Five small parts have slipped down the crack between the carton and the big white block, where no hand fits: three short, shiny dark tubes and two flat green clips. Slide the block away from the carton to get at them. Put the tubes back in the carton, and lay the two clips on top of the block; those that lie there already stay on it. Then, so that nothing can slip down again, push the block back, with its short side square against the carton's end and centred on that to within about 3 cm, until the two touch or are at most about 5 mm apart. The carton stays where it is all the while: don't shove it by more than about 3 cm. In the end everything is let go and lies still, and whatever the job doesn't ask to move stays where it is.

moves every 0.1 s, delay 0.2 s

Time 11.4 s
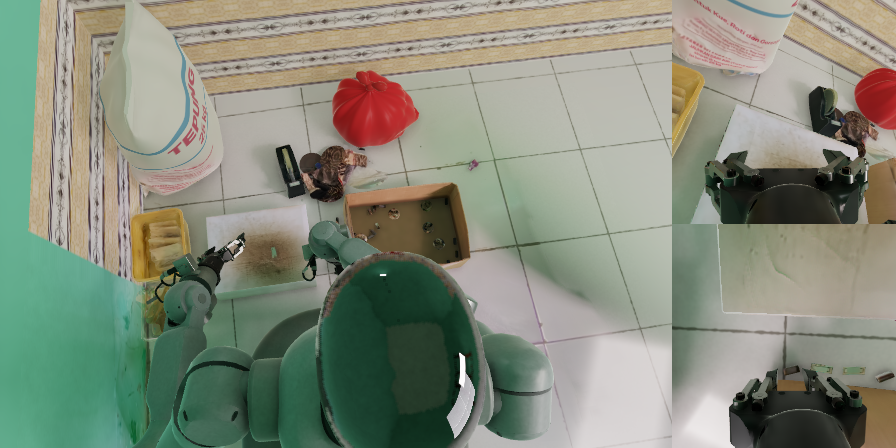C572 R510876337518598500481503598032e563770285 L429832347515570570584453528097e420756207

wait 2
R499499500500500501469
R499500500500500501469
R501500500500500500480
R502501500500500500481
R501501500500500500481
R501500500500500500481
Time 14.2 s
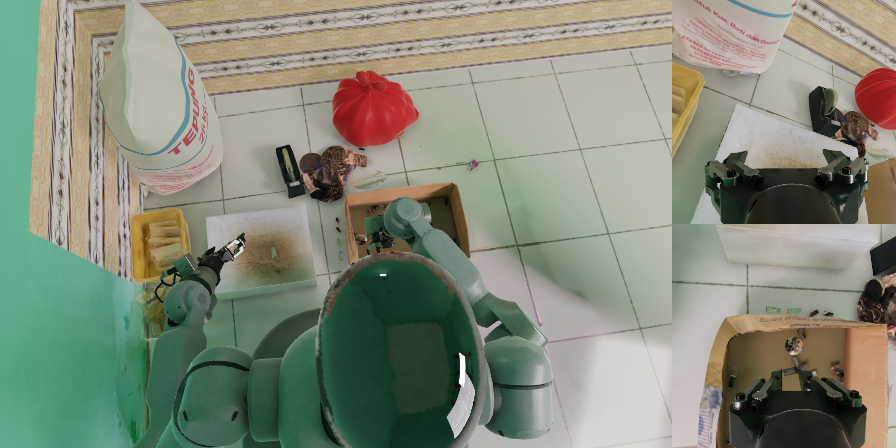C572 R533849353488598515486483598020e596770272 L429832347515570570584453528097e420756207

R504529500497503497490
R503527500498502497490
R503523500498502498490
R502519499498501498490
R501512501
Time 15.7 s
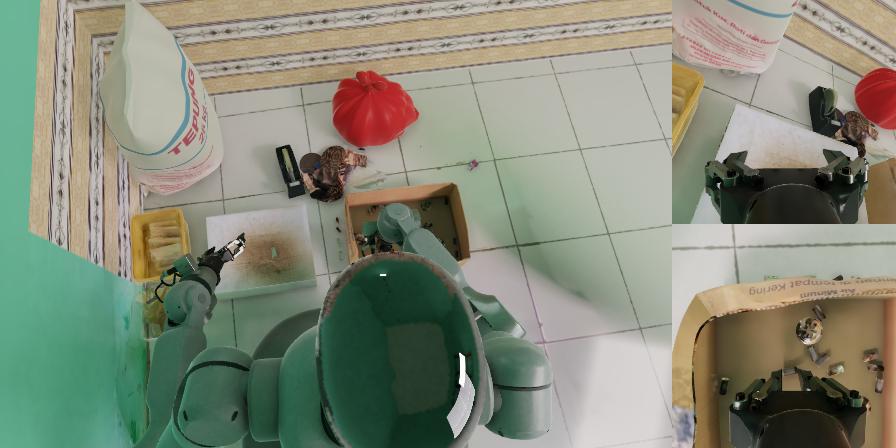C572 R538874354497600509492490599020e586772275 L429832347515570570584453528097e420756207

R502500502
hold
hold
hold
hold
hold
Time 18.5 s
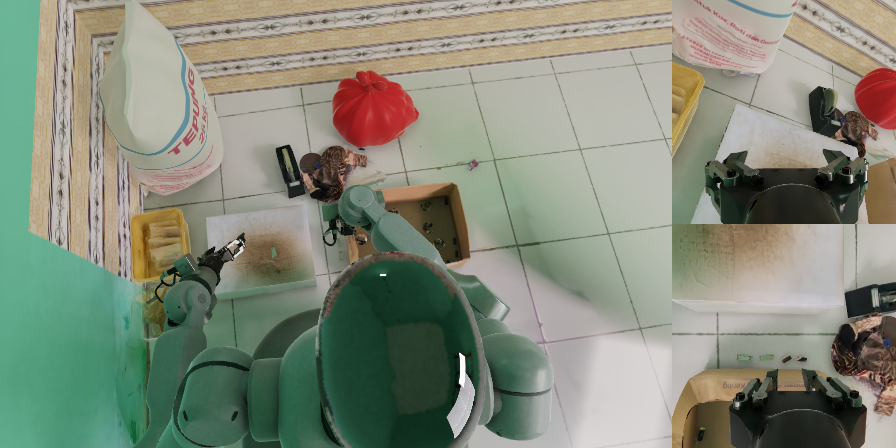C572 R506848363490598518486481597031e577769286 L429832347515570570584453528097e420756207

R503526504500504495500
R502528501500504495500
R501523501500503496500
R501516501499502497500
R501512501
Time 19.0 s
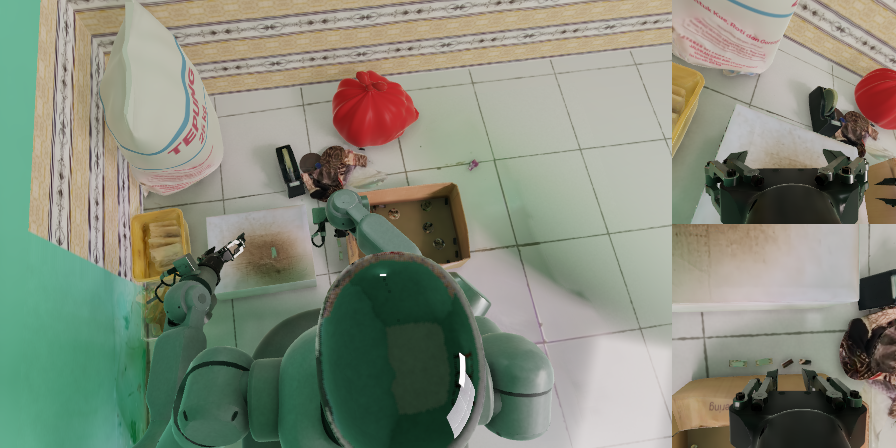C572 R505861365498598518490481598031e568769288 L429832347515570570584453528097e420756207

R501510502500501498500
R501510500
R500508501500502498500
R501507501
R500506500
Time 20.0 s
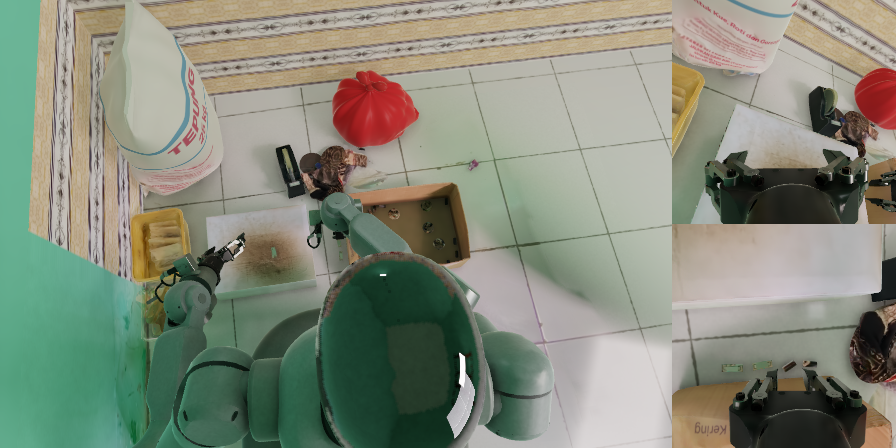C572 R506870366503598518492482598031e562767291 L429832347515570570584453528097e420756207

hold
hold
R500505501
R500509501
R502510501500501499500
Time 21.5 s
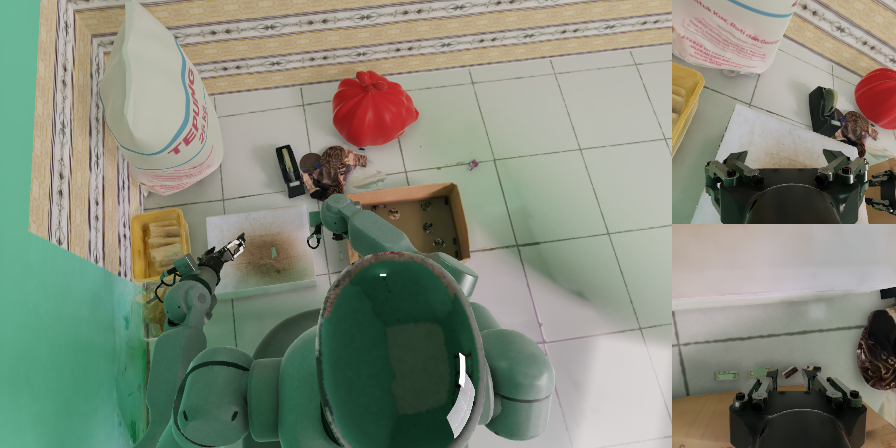C572 R506876367503598518493483598031e562763298 L429832347515570570584453528097e420756207

R500500501500501501469
R500500500500501501469
R501500500500500500480
hold
hold
hold
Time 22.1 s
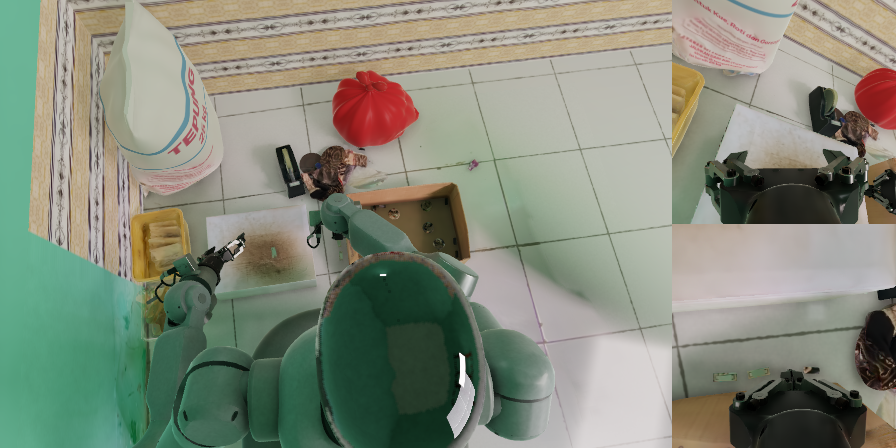C572 R505876368502598518494482598000e563763298 L429832347515570570584453528097e420756207

hold
R501489498
R501478496
R497463497501498502500
R494454496501496504500
R492448498500495508500
R492445500500493510500
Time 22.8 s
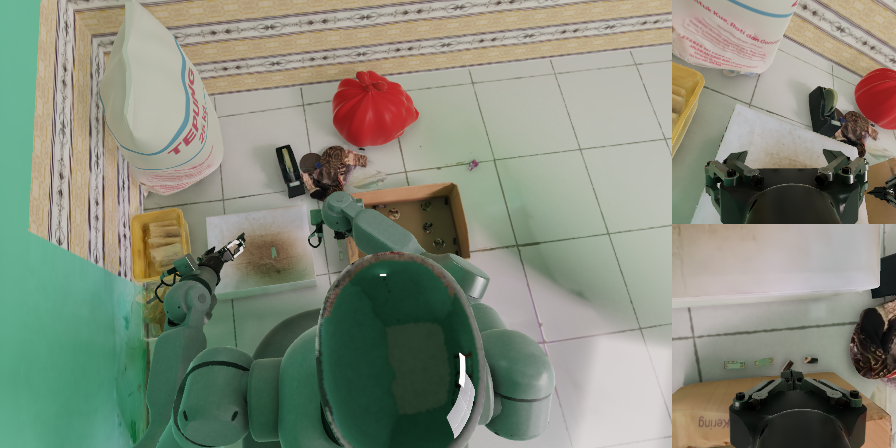C572 R507866365502599517492483598000e570764297 L429832347515570570584453528097e420756207

R507448501501493509500e539498493
R519451500502493509500e542498488
R529470499502497506500
R536487500
R535495497500499501500
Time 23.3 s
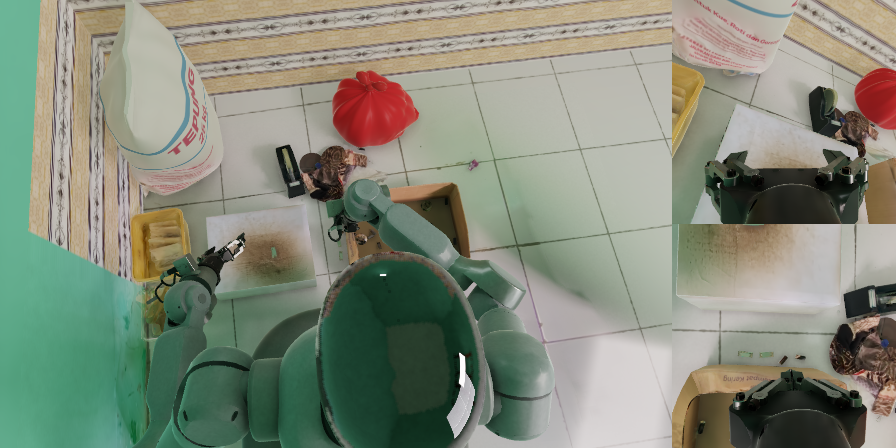C572 R510843364486598517484481597000e587763293 L429832347515570570584453528097e420756207

R534498497
R536501499500500500500
R534503498e518500484
R530512499500502498500e510502486
R525520499499503498500
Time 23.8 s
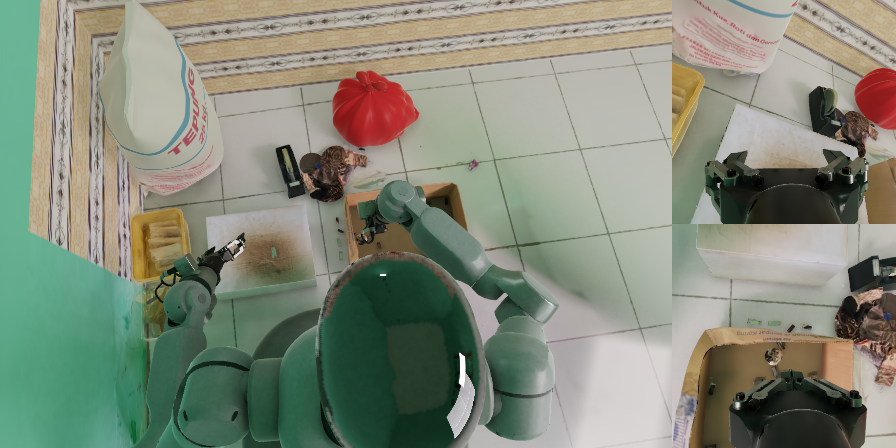C572 R528842362485597516483481597000e601762286 L429832347515570570584453528097e420756207

R522522499498502498500
R517527500497503497500
R510533501497503497500
R504531499498502497500
R503529499498502497500
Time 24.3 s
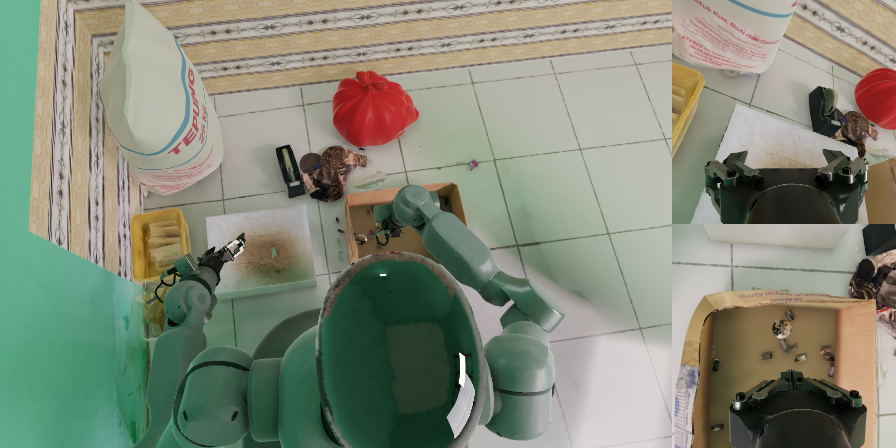C572 R540852361490598514487485598000e603763282 L429832347515570570584453528097e420756207

R502526500498502498500e481509499
R501523500498502498500e481508499
R499518500
R498513500499501499500
R500510500
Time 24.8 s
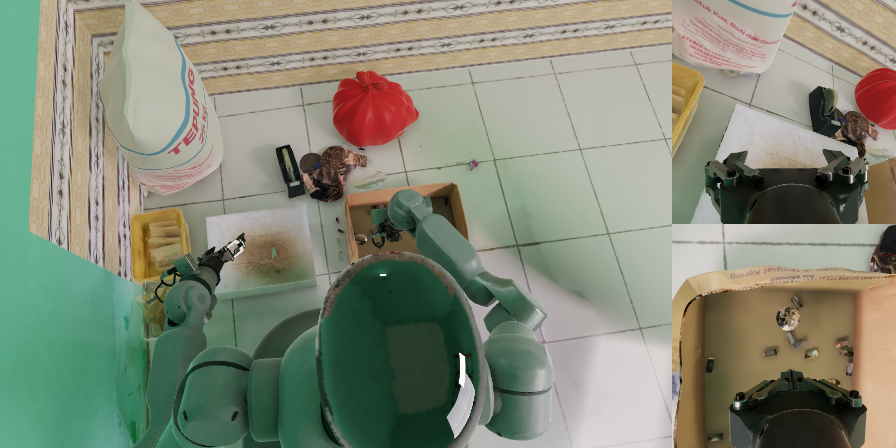C572 R542866361495599511489489599000e596766283 L429832347515570570584453528097e420756207

R498508501500501499500
R499508501
R498507501499501500500
R499507501
R498506502
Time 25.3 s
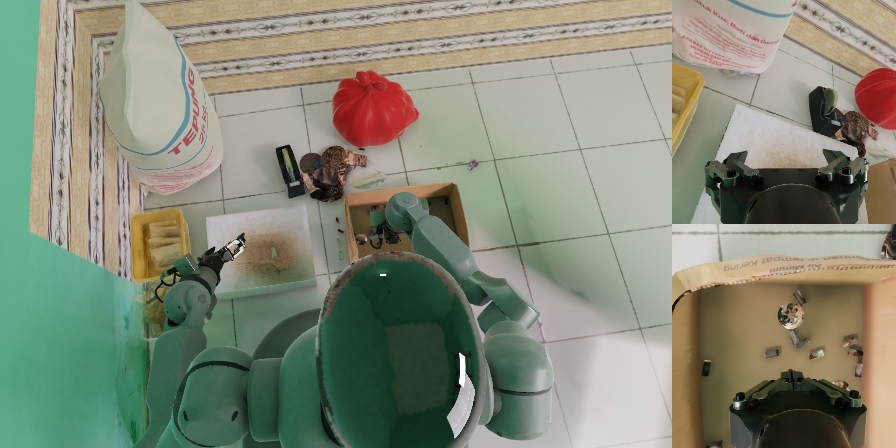C572 R543871361497599510491490599000e592767284 L429832347515570570584453528097e420756207

R498506501500500499500
R497503502
R497500502
R498499502
R498499501
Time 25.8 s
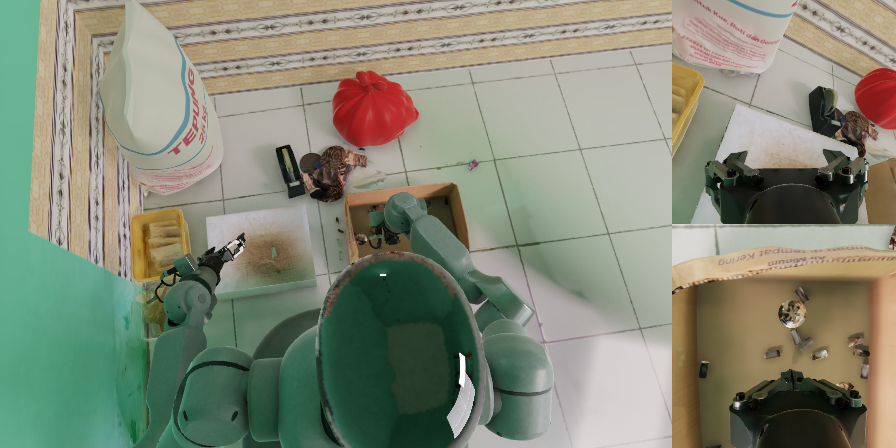C572 R543874361498600509491491599000e591767284 L429832347515570570584453528097e420756207

R498499501
R498499501
R498499501
R498499501
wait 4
R498489500501499502526
R496477500501498503526
R495462499502497504521
R493453500504497505506
R489449500505496505500
R486448499504495505500
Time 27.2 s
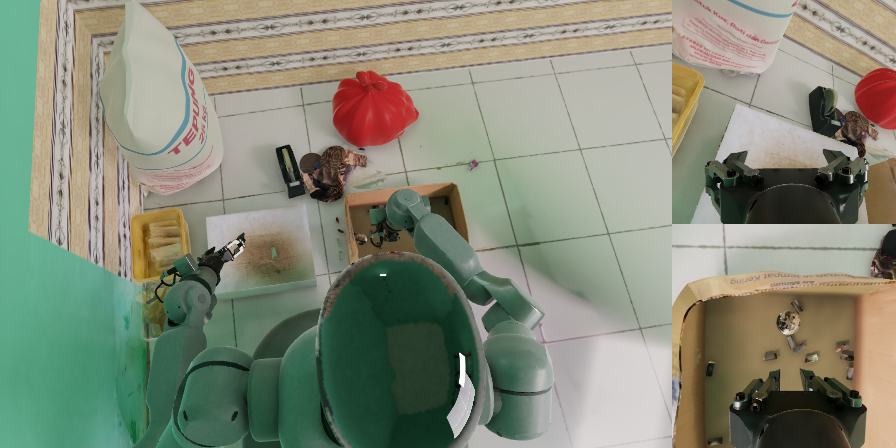C572 R540860361492599512488487598026e596766283 L429832347515570570584453528097e420756207

R472457500503496505500
R462467502503498504500e488503504
R457482501502498502500e477507507
R457493500
R462499500
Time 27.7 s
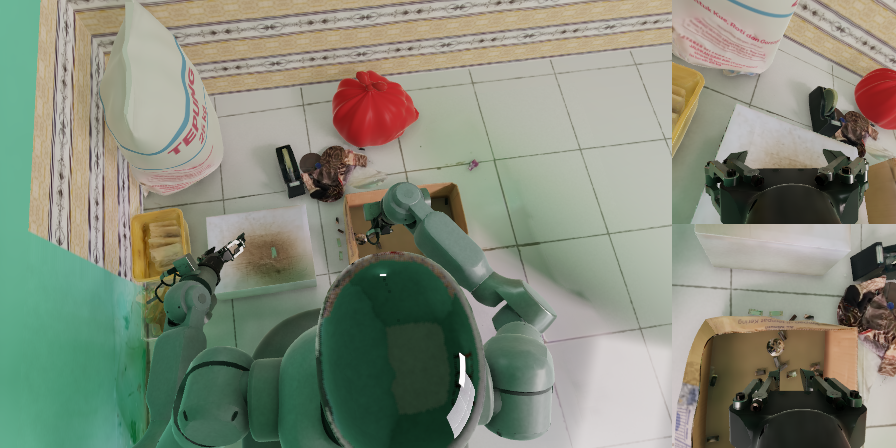C572 R528842362486598517484481597026e599764283 L429832347515570570584453528097e420756207

R464505500
R464510500499501499500
R466512500499501498500
R478522501500502496500
R490533502500504493500
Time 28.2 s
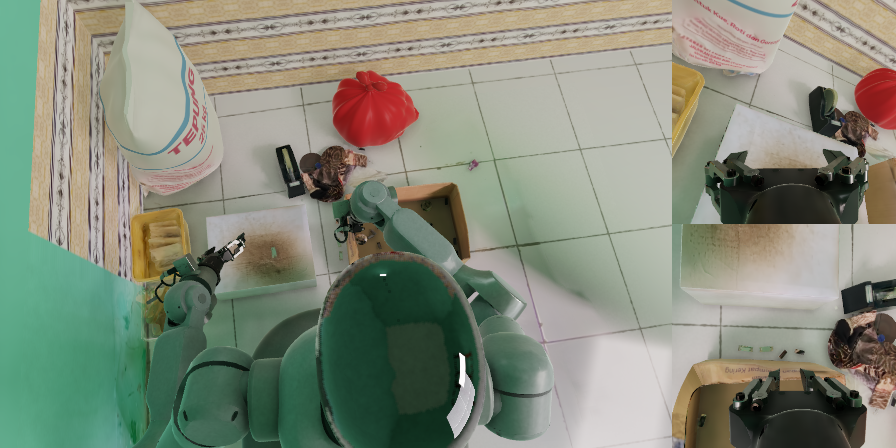C572 R509843363486597517484480597026e585767288 L429832347515570570584453528097e420756207

R496538499499504492500
R498535500499503493500
R502531500500503494500
R505527500500503495500
R504522498499503496500
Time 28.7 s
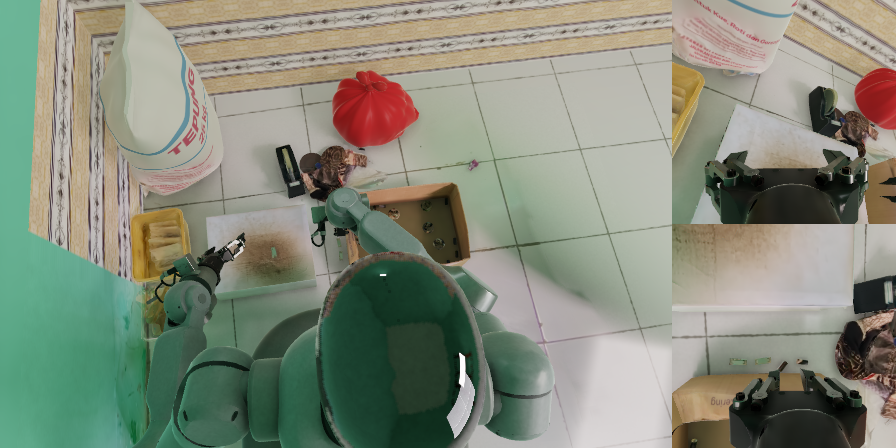C572 R505857365498598519488481597026e571767291 L429832347515570570584453528097e420756207

R504517498499502497500
R503513499500501498500
R503511500500501498500e488502496
R502510499500501498500e488502496
R500510497499502499500
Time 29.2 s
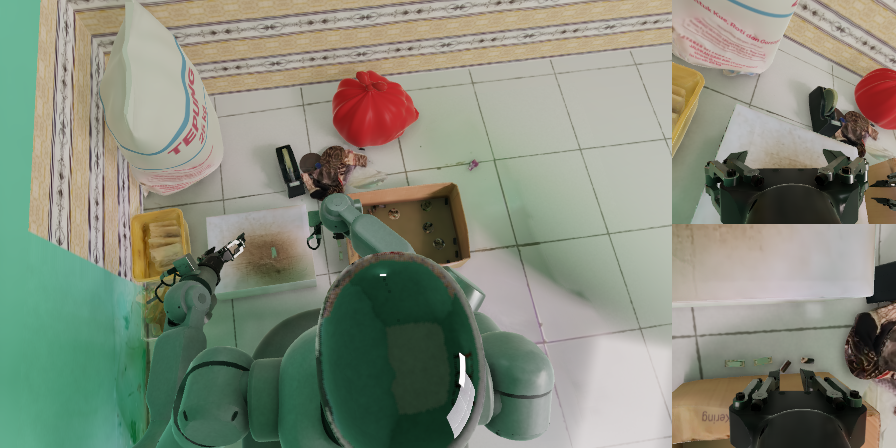C572 R506866366504598520490480598026e565768291 L429832347515570570584453528097e420756207

R502510498
R503510499499501498500
R503509499
R504505500
R503503498
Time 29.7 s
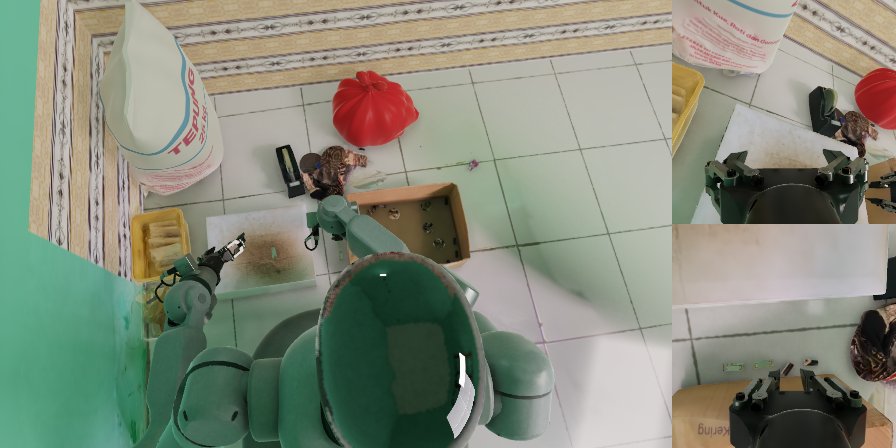C572 R506870366506598520491481598026e562767292 L429832347515570570584453528097e420756207

R502502499
R502502499
R502502499
hold
hold
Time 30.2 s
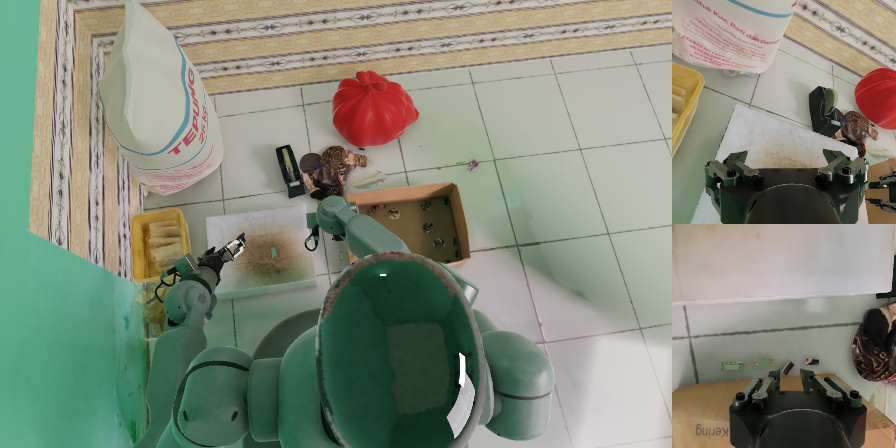C572 R507871366507598519491481598026e562766294 L429832347515570570584453528097e420756207

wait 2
R501505500500501499500
R501509501
R504510502
R505509501
R504508501
R503506501
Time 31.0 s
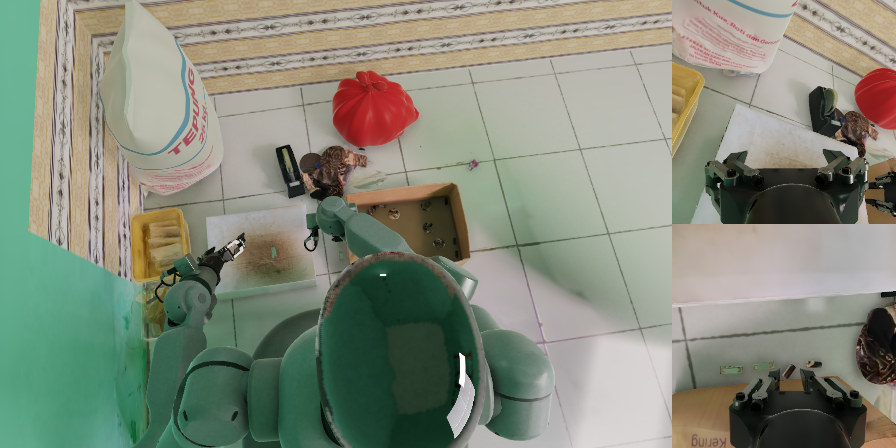C572 R507874366508598519492482598026e562764297 L429832347515570570584453528097e420756207

R503506502
R501506501
R504503502
R503502500
hold
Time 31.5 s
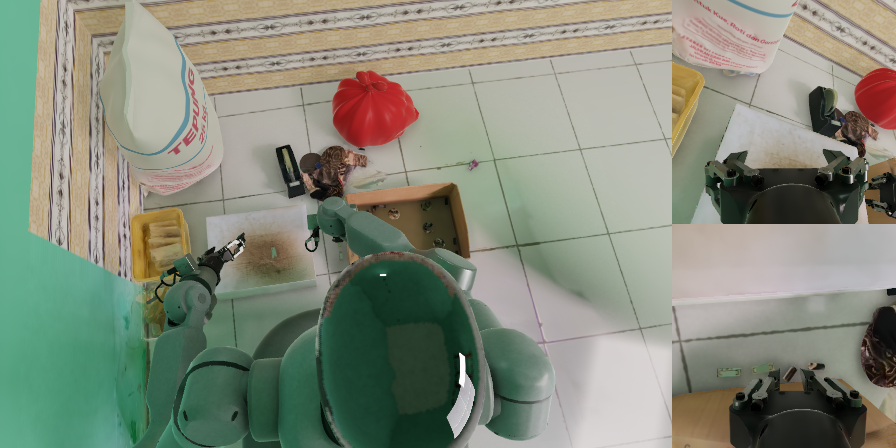C572 R507877367508598519492482598026e562761301 L429832347515570570584453528097e420756207

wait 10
R503501500
R503501500
R503501499
R503501499
R503501500
R502501499
R502501499
R502501499
hold
hold
R501501499500501500474
R501501499500501500474
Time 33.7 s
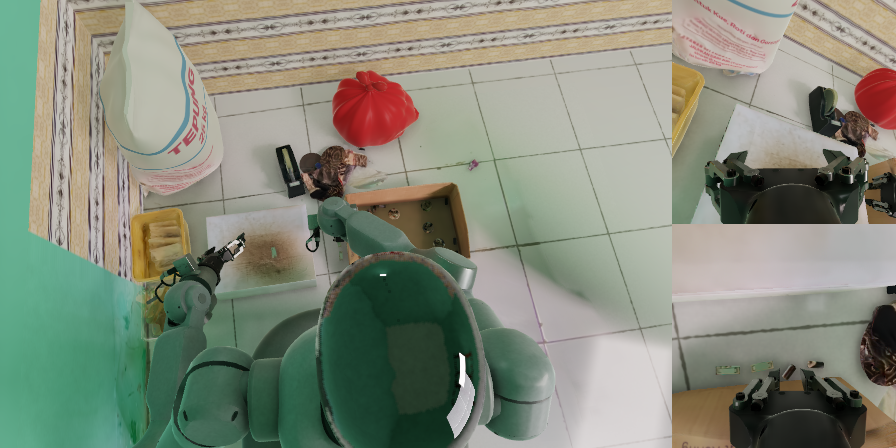C572 R508877367508598519492481598026e563761301 L429832347515570570584453528097e420756207

R500500501500500500484
R499499502500500500492
R499499501500500500492
R499499501501500500492
hold
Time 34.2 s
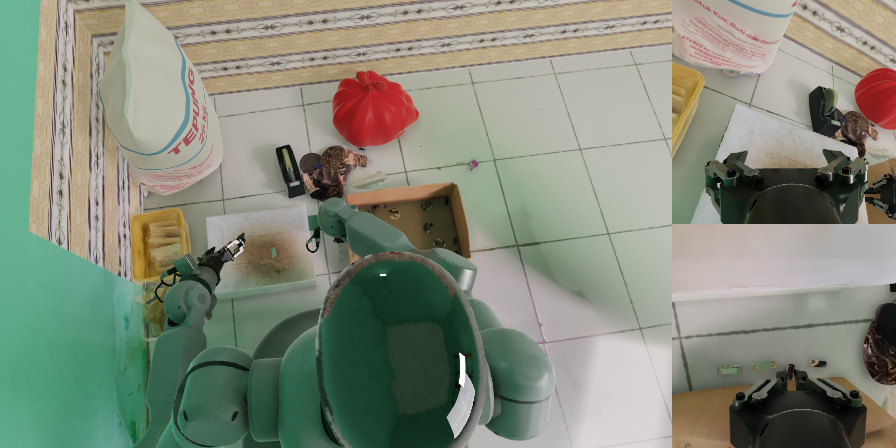C572 R508877366508598519492482598009e563762301 L429832347515570570584453528097e420756207

R498499499
R498499499
hold
hold
hold
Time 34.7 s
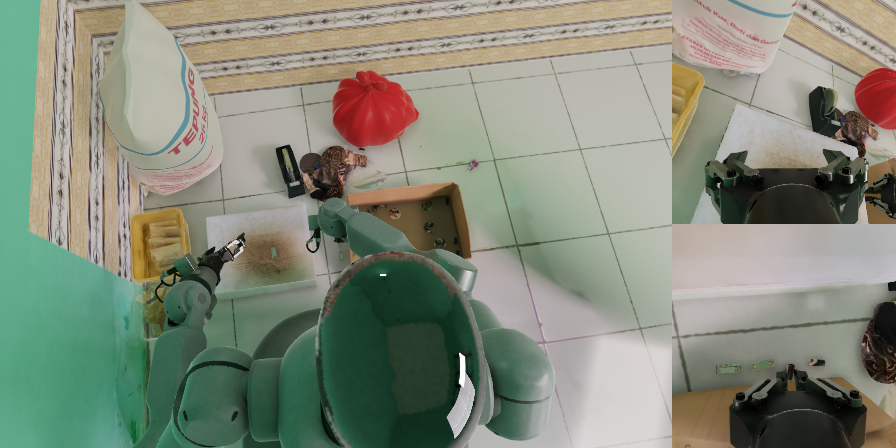C572 R509877367508598520492481598009e563762300 L429832347515570570584453528097e420756207

hold
R499489498
R498477496
R491463495499500505492
R491453497499498507492
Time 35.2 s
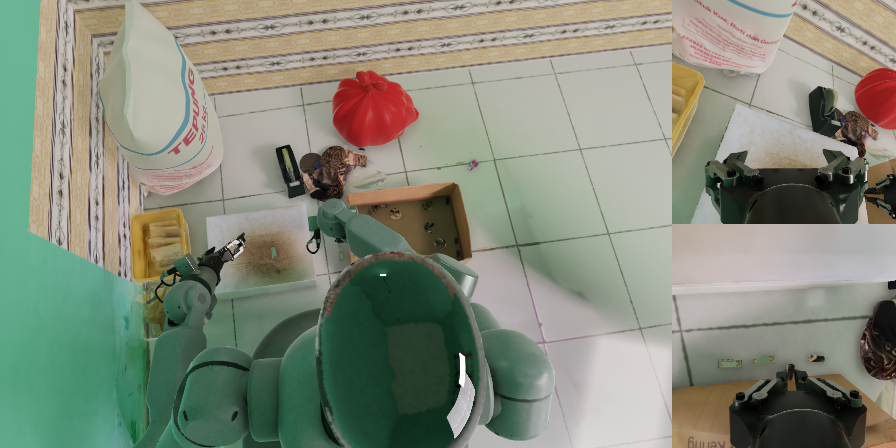C572 R509875366510597520491481598009e564764297 L429832347515570570584453528097e420756207

R493448501500496509492
R492447501499494512492
R505449501500493512492
R519451501501493511492e544498489
R531470500501496506492e539499486
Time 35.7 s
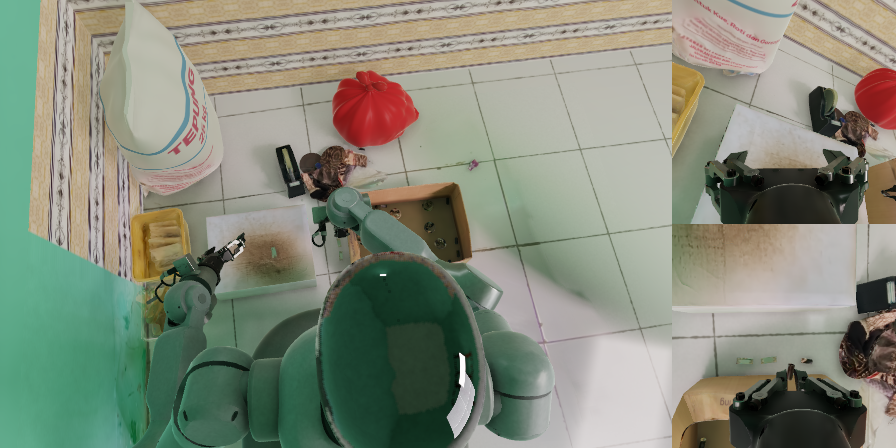C572 R505851363494598517487482598009e577766292 L429832347515570570584453528097e420756207

R537487501
R537495499500500501492
R537499499
R538503500
R537505499
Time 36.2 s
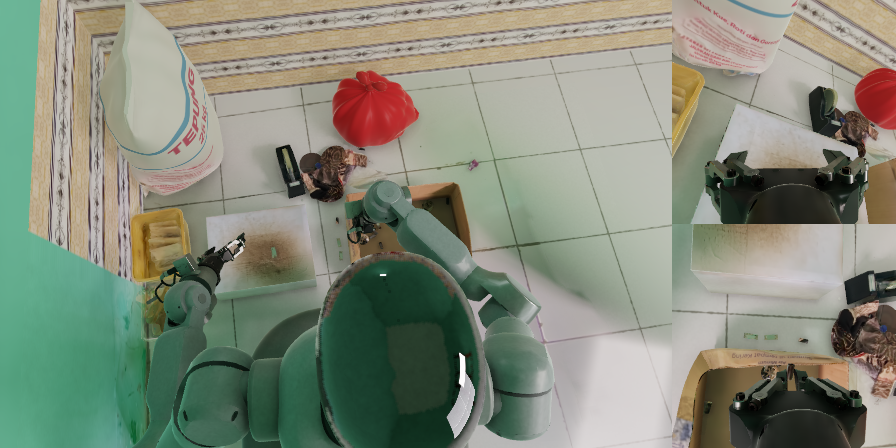C572 R520841362485597517483481597009e594765286 L429832347515570570584453528097e420756207

R533513500499501498492
R529522501498502497492
R524524499498502498492
R518529499497503497492
R513534500497503496492
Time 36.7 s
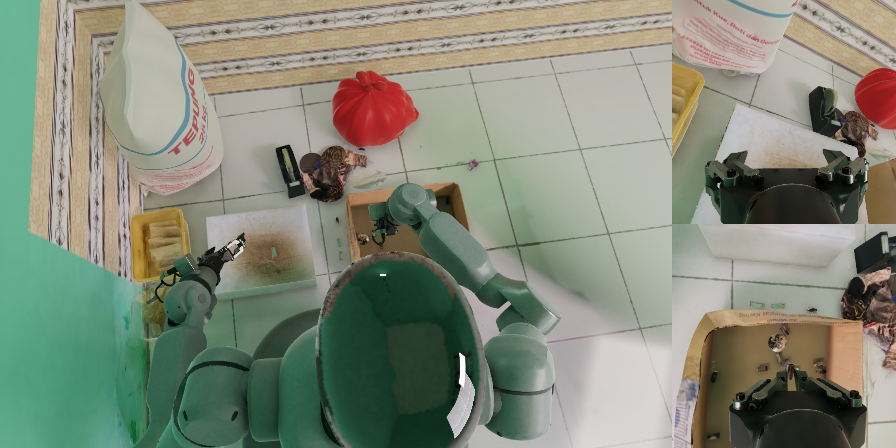C572 R535847361487598516484482597009e601764281 L429832347515570570584453528097e420756207

R507533500498502497492
R505530499498502497492
R505528500498502497492
R503524500498502497492e482506501
R502519500498502498492e484505501
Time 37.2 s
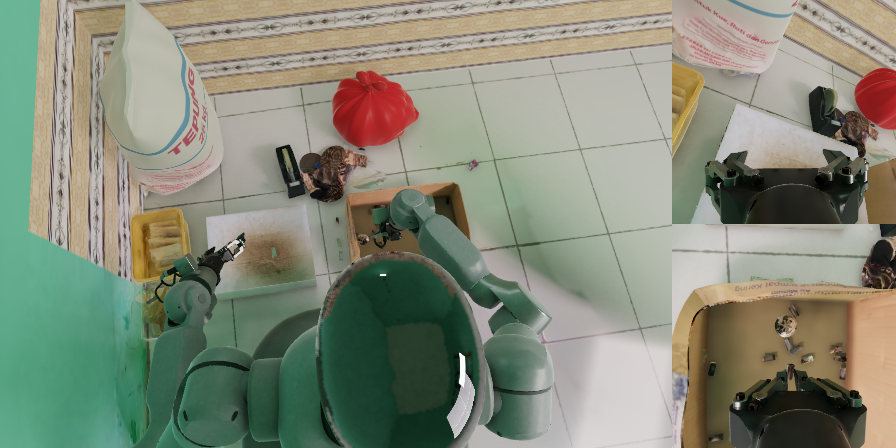C572 R541862361493599512488487598009e597766281 L429832347515570570584453528097e420756207

R499513499
R501512499499501499492
R501510500
R501509501
R501508501499500499492
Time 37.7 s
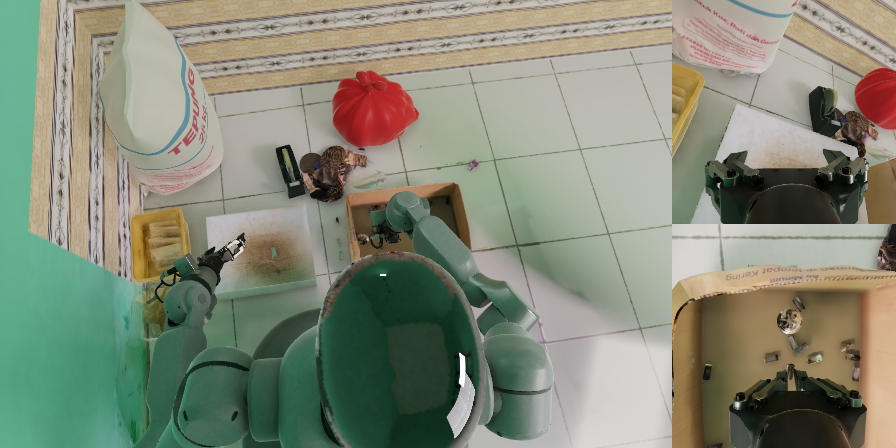C572 R542870361496599510490489599009e592767282 L429832347515570570584453528097e420756207

R501508501
R500507501499501499492
R501507500
R500504501
R500502501
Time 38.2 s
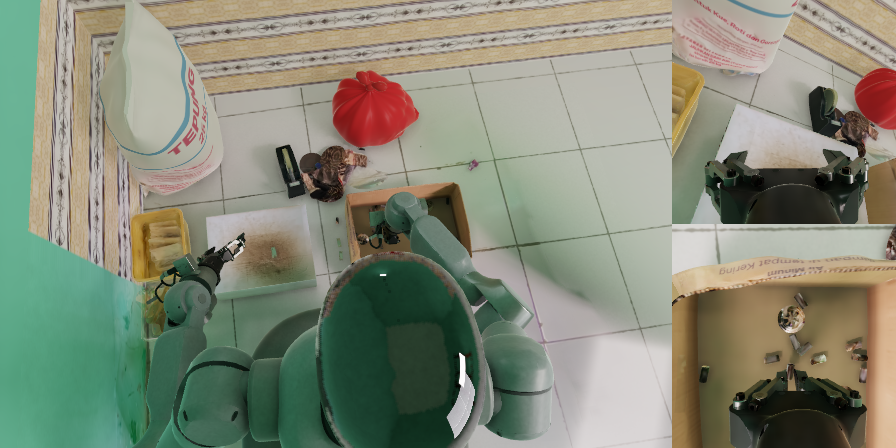C572 R543874361497600509491491599009e590768283 L429832347515570570584453528097e420756207

hold
hold
hold
hold
hold
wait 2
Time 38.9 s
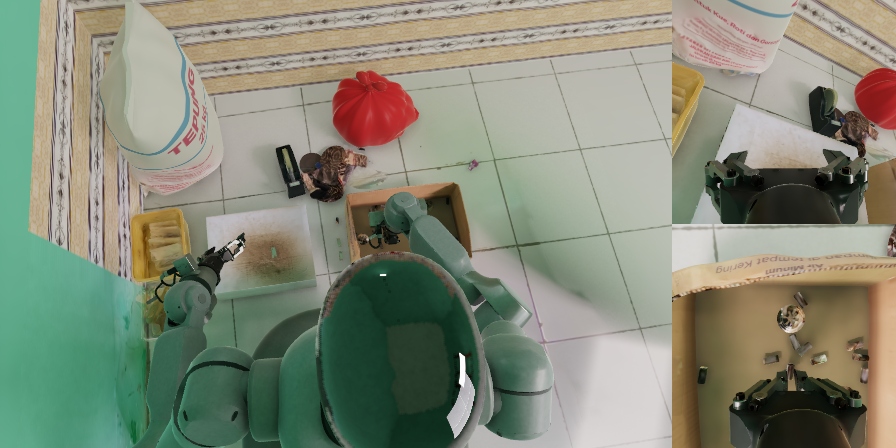C572 R543874361497600509492491599009e589768284 L429832347515570570584453528097e420756207

R500499500500500500521
R500499500500500500521
R498488500501499501517
R496477500502498502505
R493461500503497504500
R492451499504496505500
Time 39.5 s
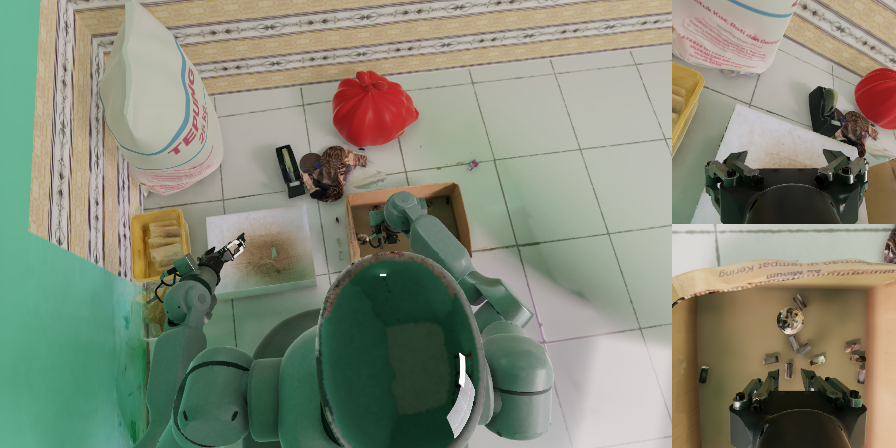C572 R542871361496599509491490599028e591767283 L429832347515570570584453528097e420756207

R488445502505495506500
R485446502505495506500
R472456505504497505500
R461466507503498503500
R456480507501498502500
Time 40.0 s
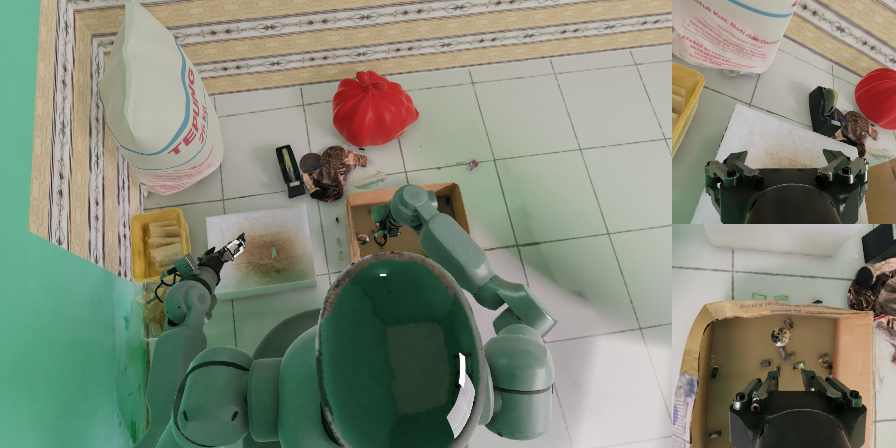C572 R535846362487598516485482597028e598765282 L429832347515570570584453528097e420756207

R457492506
R462500505
R477501502
R477504503
R473508507500502499500
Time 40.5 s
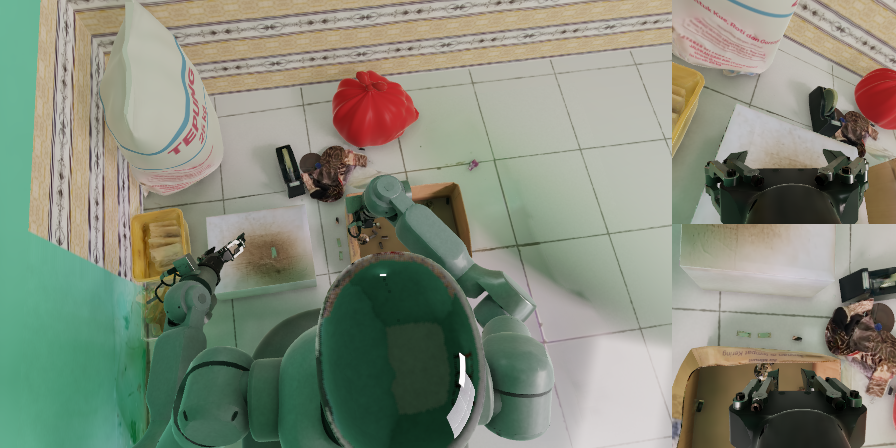C572 R517841366485597517483481597028e589765288 L429832347515570570584453528097e420756207

R464508507
R474519506501503498500
R486531507501505497500
R492536504500506496500
R497535503500506496500
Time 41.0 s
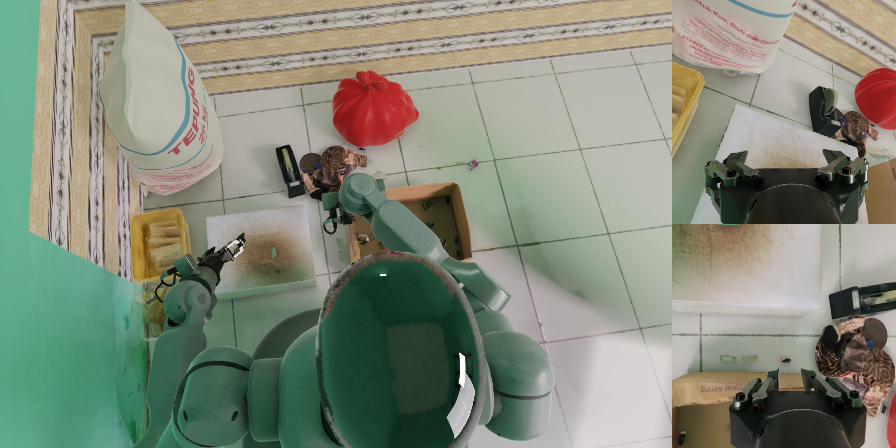C572 R505846371487597520486479597028e577766292 L429832347515570570584453528097e420756207

R500531501501505497500
R503527500501505497500
R503523499500504498500
R501516500500503499500
R501513500
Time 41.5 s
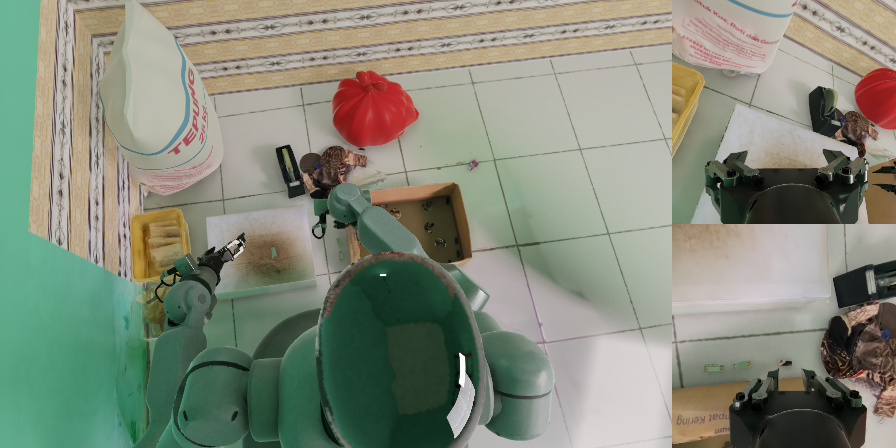C572 R505862374496597523494477597028e567767292 L429832347515570570584453528097e420756207

R501511499499502499500
R501510499
R500508501500502499500
R501508501
R501508500501502499500
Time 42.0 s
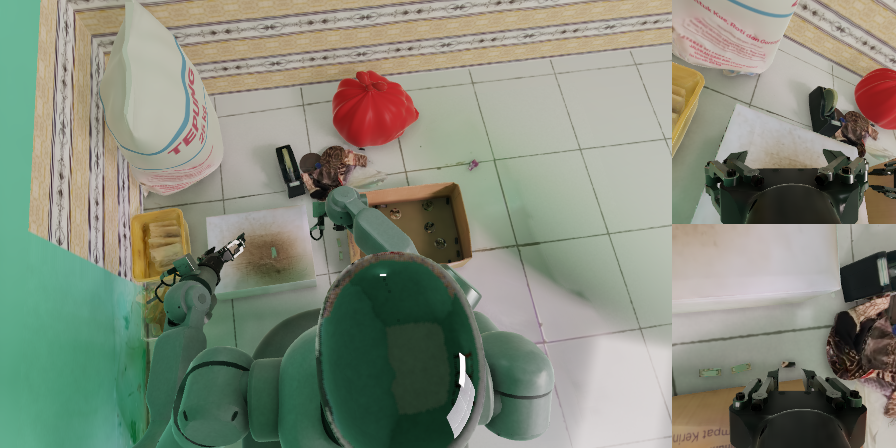C572 R505867374498597523496477597028e563767292 L429832347515570570584453528097e420756207

R502508500
R501505499
R502502500
hold
hold
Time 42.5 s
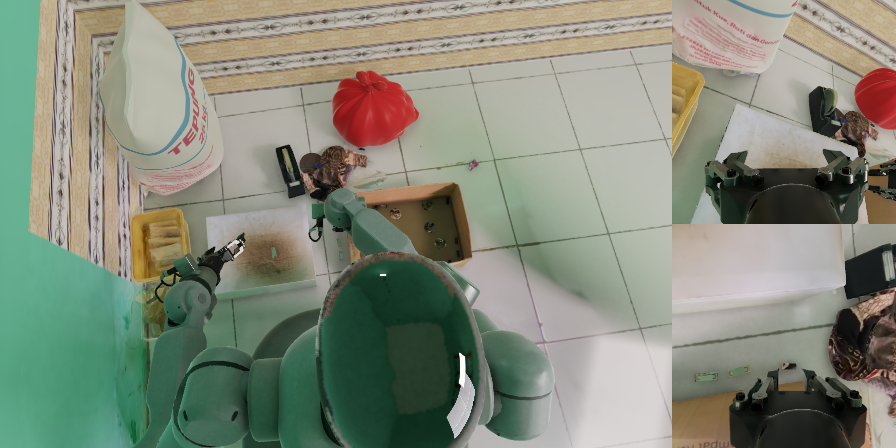C572 R505870374499597524498476597028e562766294 L429832347515570570584453528097e420756207

hold
R500505501
R500509502
R503510502
R503510501
R503509501
R503506501
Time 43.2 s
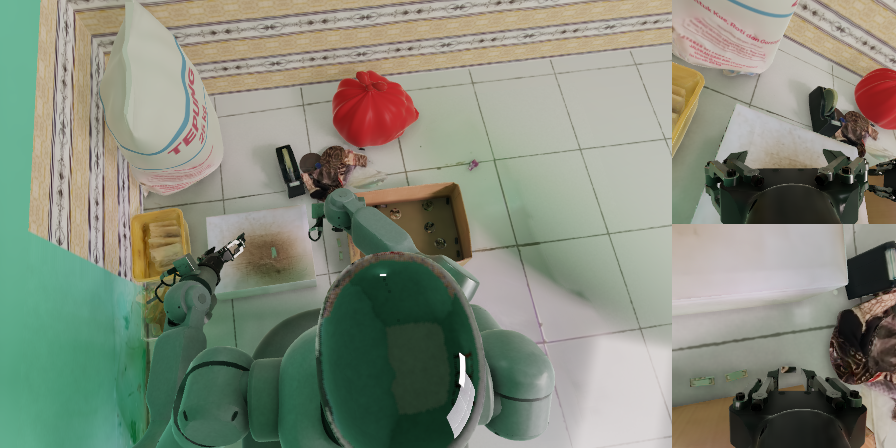C572 R505874375498597524499476597028e562763298 L429832347515570570584453528097e420756207

R502506500
R501507501
R503505501
R505502501
R502501500
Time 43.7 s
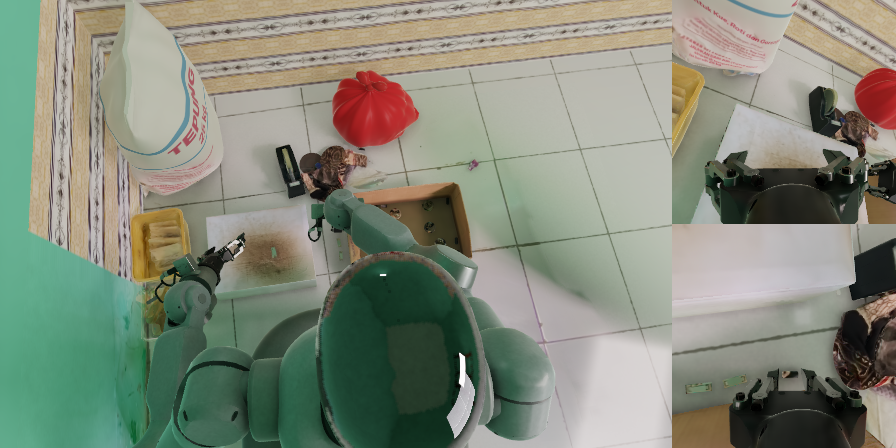C572 R504876375498597524499476597028e562760302 L429832347515570570584453528097e420756207

hold
hold
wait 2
R500500500500500500472
R500500500500500500472
R500500500500500500481
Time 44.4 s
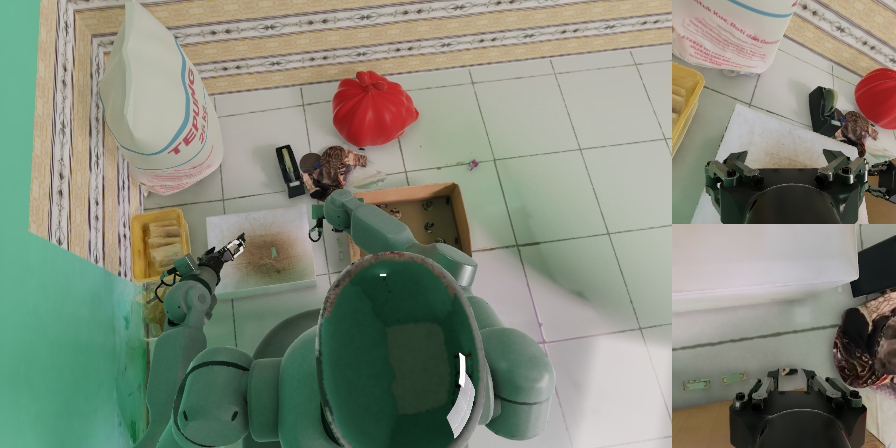C572 R505877376499597524498476597024e563760303 L429832347515570570584453528097e420756207

R500500500500500500481
R500500500500500500481
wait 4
R500488497
R500476494
R498461494499497502490
R497452494499495503490
R496445497498493506490e531502493
